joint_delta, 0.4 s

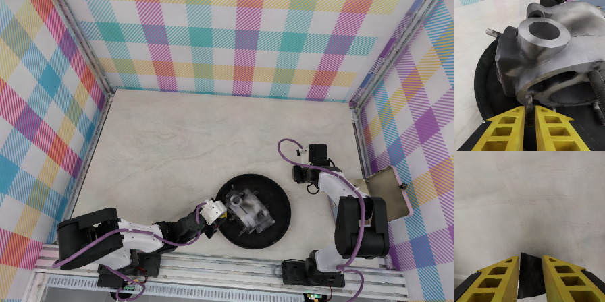R joints 2 93 48 -18 -4 -5, 358 -285 37, 44 7 -90, 13 -99 -1, 21. L joints -66 84 15 41 -16 -8, 180 8 68, 58 -67 -46, -75 -66 0, 8. Camera -90 -10 1000, 48 1 -88, 5 -100 1

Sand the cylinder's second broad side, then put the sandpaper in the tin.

R548353642242503499495 L500501500501500500495
